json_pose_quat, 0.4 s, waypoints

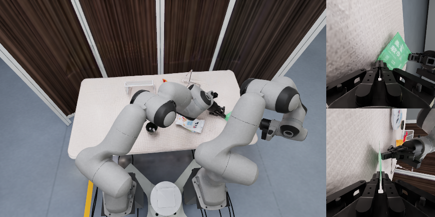R 348 -541 50, 56 75 -35, 14 33 93, 4. L 395 -426 22, -28 -73 -62, -22 -58 78, 1. Camera -192 21 1113, 52 -4 -85, -7 -100 0
{"right": {"position": [0.348, -0.541, 0.050], "rotation": [0.202, 0.223, 0.790, 0.534], "gripper": 0.004}, "left": {"position": [0.395, -0.426, 0.022], "rotation": [0.428, 0.886, -0.161, -0.078], "gripper": 0.001}}

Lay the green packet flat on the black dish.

{"right": {"position": [0.339, -0.528, 0.091], "rotation": [0.201, 0.224, 0.791, 0.533], "gripper": 0.000}, "left": {"position": [0.402, -0.343, 0.092], "rotation": [0.433, 0.890, -0.127, -0.062], "gripper": 0.000}}
